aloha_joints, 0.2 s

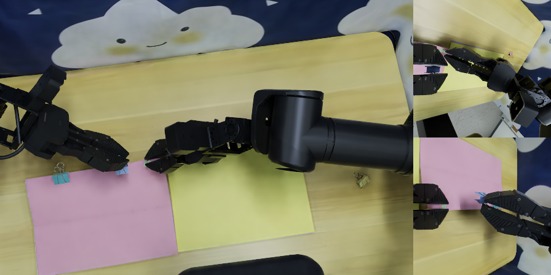R joints -52 -38 74 -119 -44 46 23, 334 112 68, -2 71 -70, 100 3 0, 9. L joints 53 123 25 -103 82 11 -61, 331 169 147, -33 -73 -60, -85 -5 53, 14. Camera 156 25 1018, 22 -3 -98, -13 -99 0
[0.933, 2.152, 0.429, -1.803, 1.426, 0.186, -1.070, 0.13, -0.914, -0.658, 1.284, -2.077, -0.761, 0.810, 0.399, 0.08]

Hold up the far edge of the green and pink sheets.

[0.954, 2.175, 0.438, -1.781, 1.413, 0.165, -1.094, 0.00, -0.928, -0.675, 1.242, -2.161, -0.832, 0.887, 0.355, 0.00]
